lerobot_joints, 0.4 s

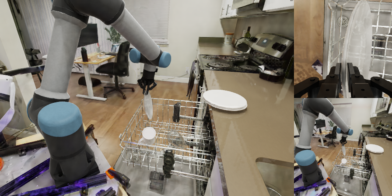R joints -169 -65 103 -123 -82 -33, 524 274 -39, -11 12 -99, 68 -71 -16, 8. Camera -28 -493 375, 53 73 -44, 81 -59 0
{"j1.pos": -168.9, "j2.pos": -65.5, "j3.pos": 102.9, "j4.pos": -122.6, "j5.pos": -82.1, "j6.pos": -32.8, "grip.pos": 9}

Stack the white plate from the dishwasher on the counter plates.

{"j1.pos": -164.3, "j2.pos": -69.6, "j3.pos": 106.7, "j4.pos": -131.3, "j5.pos": -92.6, "j6.pos": -30.7, "grip.pos": 0}
